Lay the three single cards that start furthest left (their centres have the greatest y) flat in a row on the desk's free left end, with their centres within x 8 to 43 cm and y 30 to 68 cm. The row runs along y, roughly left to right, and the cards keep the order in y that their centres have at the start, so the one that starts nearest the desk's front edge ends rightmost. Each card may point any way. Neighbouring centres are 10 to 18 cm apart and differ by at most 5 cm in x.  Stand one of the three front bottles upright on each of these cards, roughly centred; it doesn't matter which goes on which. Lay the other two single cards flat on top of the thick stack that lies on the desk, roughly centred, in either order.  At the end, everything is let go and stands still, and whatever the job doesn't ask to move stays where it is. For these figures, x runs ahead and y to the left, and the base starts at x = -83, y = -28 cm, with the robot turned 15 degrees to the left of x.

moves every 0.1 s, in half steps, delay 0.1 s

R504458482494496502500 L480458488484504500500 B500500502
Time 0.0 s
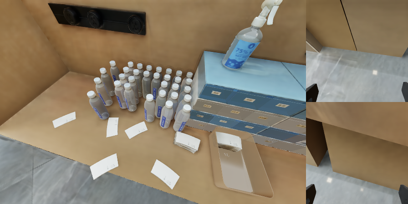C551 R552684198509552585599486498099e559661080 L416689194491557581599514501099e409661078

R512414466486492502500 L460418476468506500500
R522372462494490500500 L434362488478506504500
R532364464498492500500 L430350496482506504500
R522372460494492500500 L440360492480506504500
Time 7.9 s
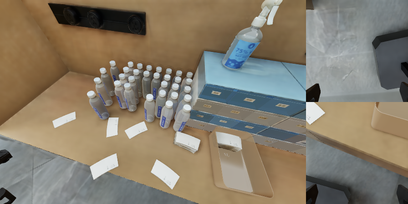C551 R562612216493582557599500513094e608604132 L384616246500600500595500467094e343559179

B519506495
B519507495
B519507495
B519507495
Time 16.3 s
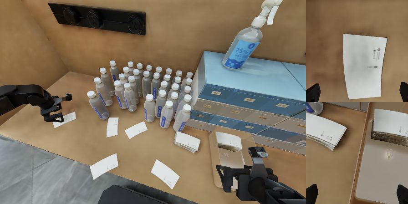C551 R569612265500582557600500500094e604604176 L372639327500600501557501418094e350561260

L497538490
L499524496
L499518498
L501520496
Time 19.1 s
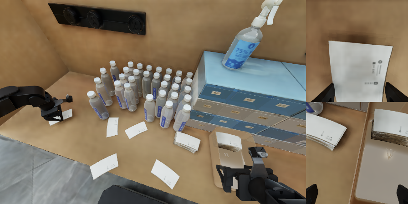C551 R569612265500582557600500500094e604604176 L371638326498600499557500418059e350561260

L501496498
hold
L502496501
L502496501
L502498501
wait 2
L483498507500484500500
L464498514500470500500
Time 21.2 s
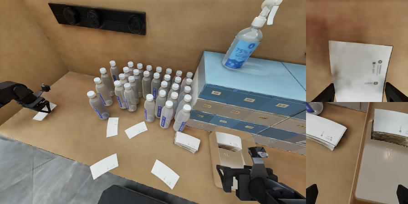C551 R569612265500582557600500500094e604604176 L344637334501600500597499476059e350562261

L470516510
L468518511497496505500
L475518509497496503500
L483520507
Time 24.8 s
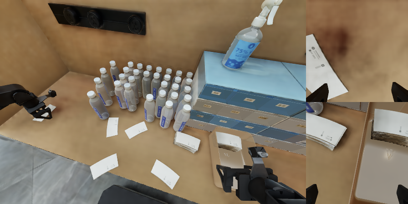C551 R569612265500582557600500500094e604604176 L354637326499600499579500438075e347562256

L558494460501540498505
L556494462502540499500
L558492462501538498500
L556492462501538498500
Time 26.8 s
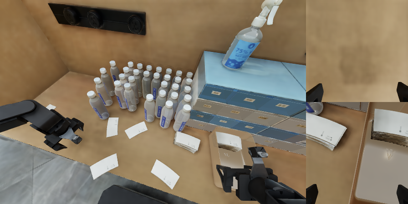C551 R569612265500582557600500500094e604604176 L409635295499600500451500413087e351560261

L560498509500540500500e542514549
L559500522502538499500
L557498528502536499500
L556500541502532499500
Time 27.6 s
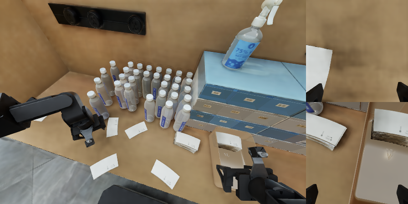C551 R569612265500582557600500500094e604604176 L430637306499600500411499454087e370565280

L552484524499530498500
L542490518502528499500
L523496502498516501500e536444509
L513494509503512503500e535440505
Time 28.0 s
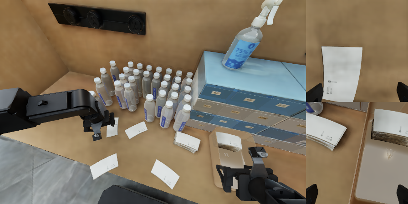C551 R569612265500582557600500500094e604604176 L439636309501600499405501470087e380559285

L511492518503510503500
L513494517503510503500
L515496517502510501500
L511494520502508501500e530462503
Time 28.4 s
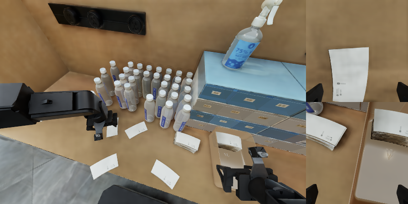C551 R569612265500582557600500500094e604604176 L442636310500600499402500478087e385552286

L512492522504506501500e532462502
L508490523503504503500
L507494517502504501500
L503496518
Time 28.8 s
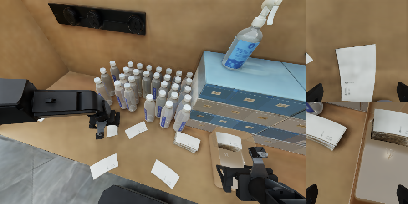C551 R569612265500582557600500500094e604604176 L444636312500600499401499484087e389548286

L502492514
L502490514
L500490515
L500490515
L500492515
L501494510
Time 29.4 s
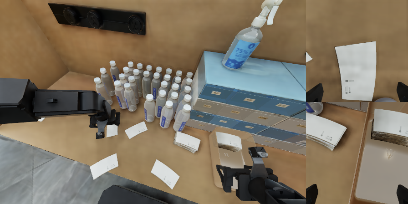C551 R569612265500582557600500500094e604604176 L444635313499600500401499484087e390547286

L502498506
hold
hold
hold
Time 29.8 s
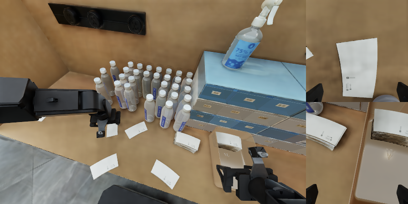C551 R569612265500582557600500500094e604604176 L444635314499600501401499483087e390548287

hold
L500518500
L500538500
L499552496
L499562490494500500500
L500546492
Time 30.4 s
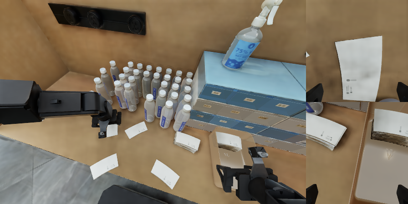C551 R569612265500582557600500500094e604604176 L445641315501600502401501484087e391550288

L497530495
L498524494
L498526492
L499522490496500501495
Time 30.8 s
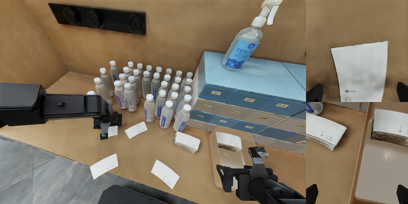C551 R569612265500582557600500500094e604604176 L445644315501600502401501484087e391553288

L498516492496500501495
L500512492496500501490
L498512494498500501490
L500512492498500501490
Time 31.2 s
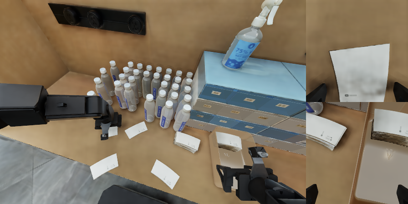C551 R569612265500582557600500500094e604604176 L445645315500600502401501484074e391554289

L498512492496500501490
L500508492496500501490
L499506496498500501490
L501506496498500501490e496512501
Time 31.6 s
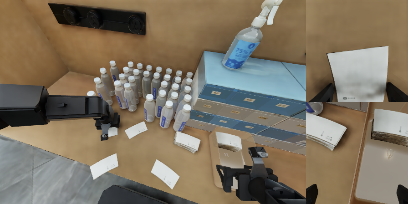C551 R569612265500582557600500500094e604604176 L444645315500600501401500483060e391554289

L503506495500500500490e496512501
L502506493498500499490
L498504494498502499495
L498506494498500501495
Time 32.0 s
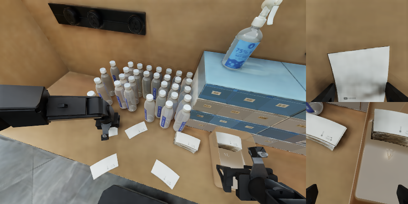C551 R569612265500582557600500500094e604604176 L445645315500600502401500483059e391555289

L498468494498500501495
L498430494498500501505
L500436500
L503460505505502497500
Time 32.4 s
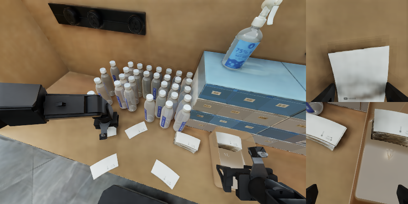C551 R569612265500582557600500500094e604604176 L444638315499600501402499483059e391552288

L499490496
L500496492
L500496492
L498496492
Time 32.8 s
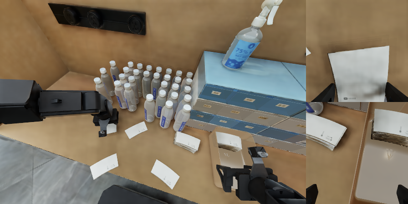C551 R569612265500582557600500500094e604604176 L445637315499600502401500483059e391550287

L498496494
L498496499
L498496501
hold
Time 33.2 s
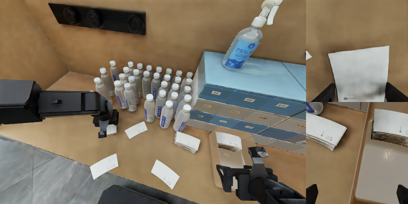C551 R569612265500582557600500500094e604604176 L445637314500600501401500484059e388551287

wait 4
L480500489500484500500
L459500478500468500500
L451502478501464498500
L450506476499462498500e444518477
L457502478501462498500e458488474
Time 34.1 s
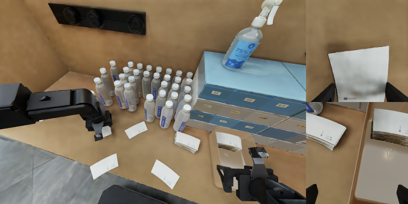C551 R570612265500582557600500500094e604604176 L437638307501600498409500459059e379554283

L442498493505462505500
L442494493503460503500
L441498487501460504500
L443500486503464503500
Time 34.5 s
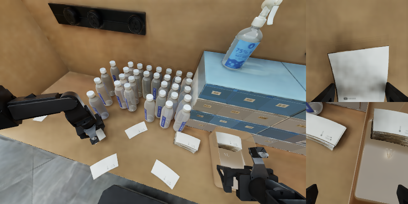C551 R570612265500582557600500500094e604604176 L427638303500600499425499434059e371552277

L444498477502464501500
L446500477501464502500
L447498481501464502500e443522455
L451498488502462501500e443532455
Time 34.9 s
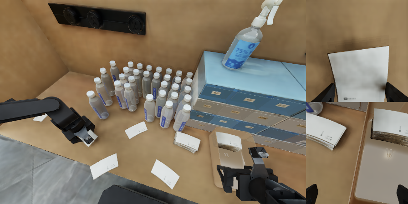C551 R570612265500582557600500500094e604604176 L416637299498600500445499416059e361551270

L456504491501462498500
L456506489498464501500
L455504495499464502500
L455500504501464502500e463526462
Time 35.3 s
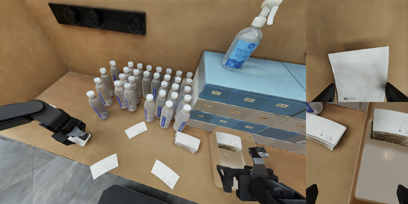C551 R570612265500582557600500500094e604604176 L407638297500600499472499404059e352555261

L457498511502462501500e465530462
L460506515501460498500
L458504519500460500500
L456502530501458502500
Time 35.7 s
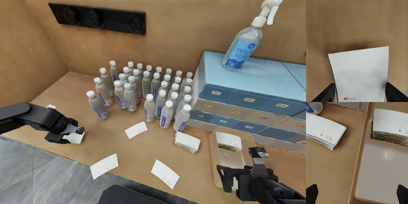C551 R570612265500582557600500500094e604604176 L400637299501600500498500400059e347559255

L454502537501460502500
L453502541501460502500
L452504544501456504500
L453504548499458502500
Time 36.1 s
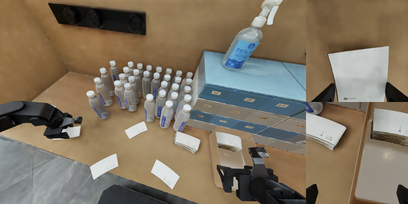C551 R570612265500582557600500500094e604604176 L394637305501600500526500403059e345559253

L456504551499460502500
L453504558501456504500e505510511
L459504554501458504500e508510514
L465504555501460502500
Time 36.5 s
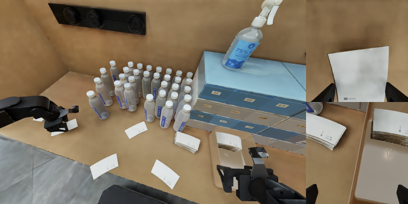C551 R570612265500582557600500500094e604604176 L385637313501600500554499416059e346560254

L466500559501462502500
L466502559501462502500
L465502557499460504500
L460504554499464504500
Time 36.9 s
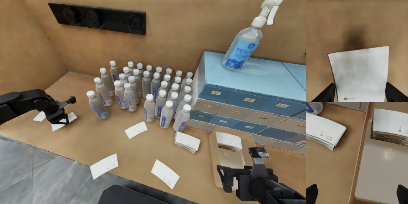C551 R570612265500582557600500500094e604604176 L379637323501600500575499434059e348560257

L460506552501470502500
L470506535501482502500
L469510523501492502500
L470512518
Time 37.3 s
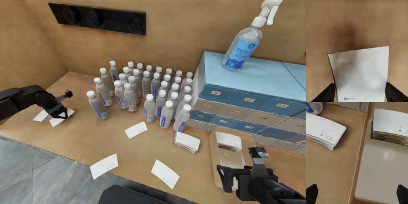C551 R570612265500582557600500500094e604604176 L373638329501600500583499444059e350561260

L471512516
L475512515
L483516513
L482516511
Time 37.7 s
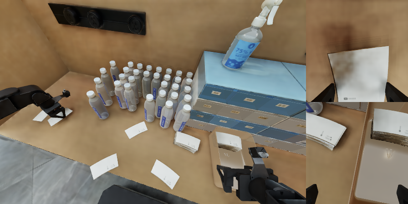C551 R570612265500582557600500500094e604604176 L368640330501600500583499445059e350561260

L486514510
L490516509
L494518508
L495520505
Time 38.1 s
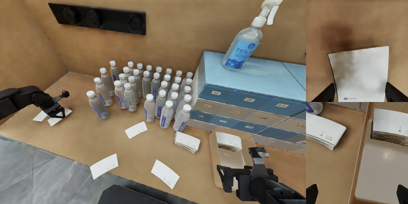C551 R570612265500582557600500500094e604604176 L367642331502600501583499445059e350562261

L495520505
L495514503
L497510503
L498506507
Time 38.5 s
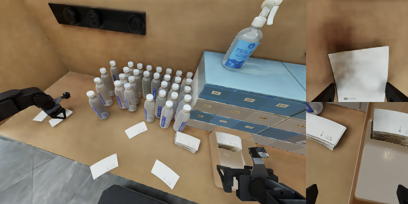C551 R570612265500582557600500500094e604604176 L367643331502600500584499445059e351563261

L497506505
L497506505
L497506505
L499506504
L497504503
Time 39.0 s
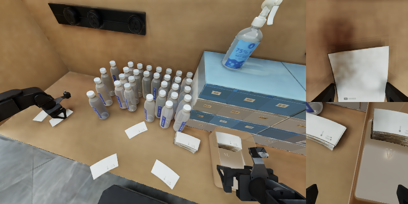C551 R570612265500582557600500500094e604604176 L367644331501600500584499445059e351563262

hold
hold
hold
hold
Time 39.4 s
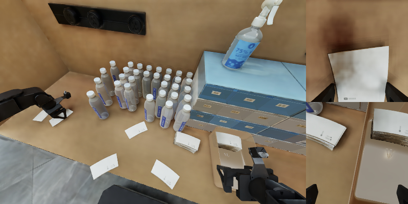C551 R570612265500582557600500500094e604604176 L367644332501600500584499445059e352563262

L500500500501500502517
L500500500501500502517
L504500499500500500511
L504498499
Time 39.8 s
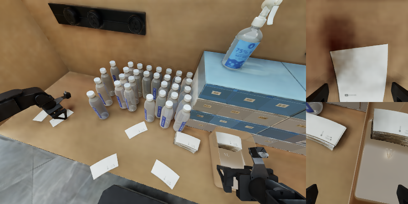C551 R570612265500582557600500500094e604604176 L366644332500600500584500445075e352563262

L504498499
hold
L505472497
L511446493
L532448479503506497500
L542464464505508495500
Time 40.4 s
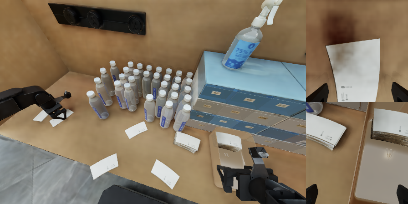C551 R570612265500582557600500500094e604604176 L369639330498600499583501445075e350562261

L550486447501512496500
L553488449501512498500
L555486450503512497500
L555486450503512497500
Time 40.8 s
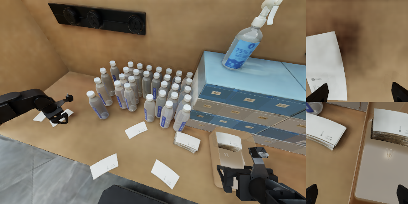C551 R570612265500582557600500500094e604604176 L378638320499600498580500440075e347561256

L552488447501512498500
L553486449503512497500
L553486449503512497500
L553486449503512497500
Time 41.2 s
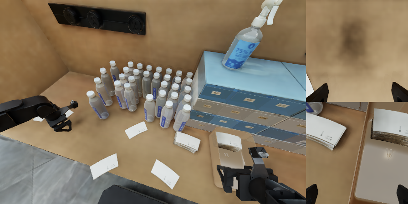C551 R570612265500582557600500500094e604604176 L388638310499600498576499435075e345561253

L553486451503512497500
L554486453504512499500
L554488455502510499500
L558488454501512498500
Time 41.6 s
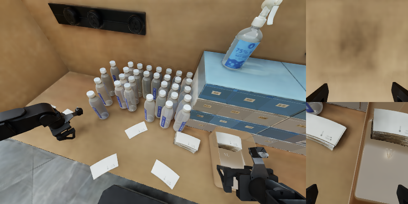C551 R570612265500582557600500500094e604604176 L398638301499600498572499431075e345561252

L561488455501512498500
L567490455501514498500
L569490457501516498500
L567492457501514498500
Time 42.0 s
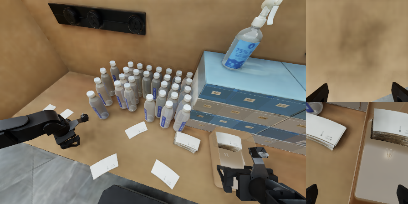C551 R570612265500582557600500500094e604604176 L409637293499600499568500427075e347560255

L568490461501514498500
L570492461502516499500
L570494461499514498500
L570496459498516499500
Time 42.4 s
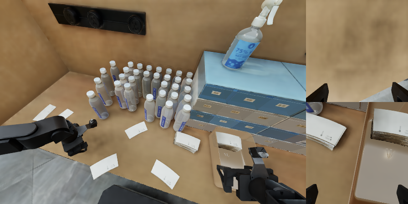C551 R570612265500582557600500500094e604604176 L421635287499600501563501422075e353559263

L568496461498514499500
L571494463499514498500
L569496463499514498500
L568496461498514499500
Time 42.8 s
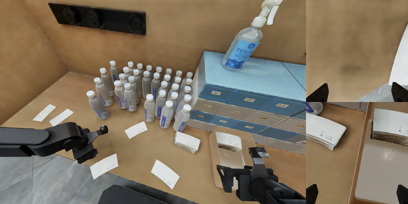C551 R570612265500582557600500500094e604604176 L434635282499600501558502418075e363559273

L542496472498508499500e544486532
L538496478499508498500e542484526
L532494481500506500500
L542492479499510498500
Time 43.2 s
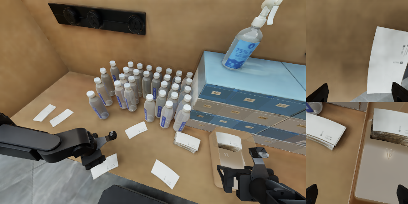C551 R570612265500582557600500500094e604604175 L442636277499600500555500416075e372558280

L527492485499508498500
L522492488
L522494488e528488513
L526494487499506498500e533486514
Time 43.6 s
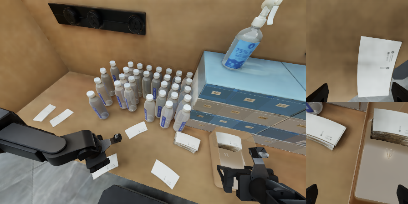C551 R570612265500582557600500500094e604604176 L448635275500600499553499415075e378557283

L518494489501508502500
L513492494
L514494492
L514492490501504498500
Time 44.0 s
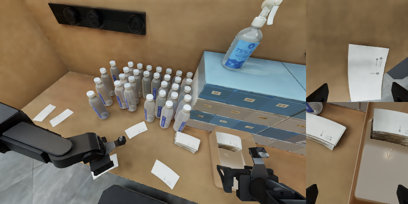C551 R570612265500582557600500500094e604604176 L451635274499600499551500414075e383557286

L514494490
L510494491
L507494496
L503494497
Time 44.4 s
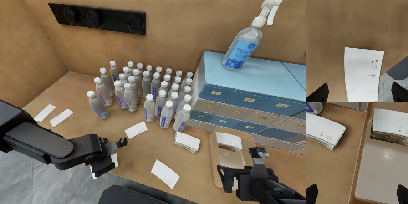C551 R570612265500582557600500500094e604604176 L452635273499600500550501413075e385556287

L503494495
L501494498
L503494495
L501496498
hold
